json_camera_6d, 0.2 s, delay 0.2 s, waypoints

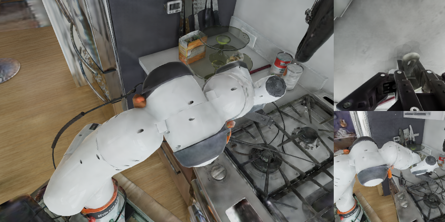R 360 -51 1049, 6 8 100, -93 -36 8, 18. Camera 779, 0 -66 -75
{"arm": {"position": [0.360, -0.051, 1.049], "rotation": [-0.363, 0.930, -0.055, -0.930, -0.358, 0.081], "gripper": 0.018}}

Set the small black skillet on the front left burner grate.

{"arm": {"position": [0.360, -0.054, 1.013], "rotation": [-0.357, 0.932, -0.061, -0.932, -0.352, 0.085], "gripper": 0.000}}
